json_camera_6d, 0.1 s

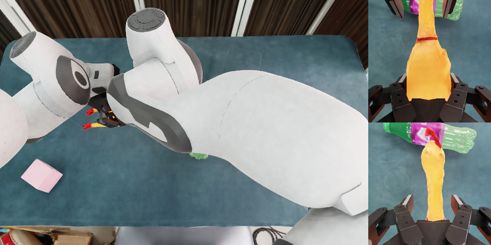R -68 -51 779, 0 41 91, 2 91 -41, 62. L -178 -32 794, 40 36 84, 1 92 -40, 60. Camera 875, -1 -40 -92
{"right": {"position": [-0.068, -0.051, 0.779], "rotation": [1.000, -0.016, 0.009, 0.018, 0.913, -0.406], "gripper": 0.062}, "left": {"position": [-0.178, -0.032, 0.794], "rotation": [0.916, -0.169, -0.363, 0.011, 0.916, -0.400], "gripper": 0.060}}

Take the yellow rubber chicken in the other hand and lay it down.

{"right": {"position": [-0.054, -0.068, 0.732], "rotation": [1.000, -0.016, 0.008, 0.018, 0.913, -0.408], "gripper": 0.085}, "left": {"position": [-0.178, -0.032, 0.794], "rotation": [0.916, -0.170, -0.363, 0.012, 0.917, -0.398], "gripper": 0.020}}
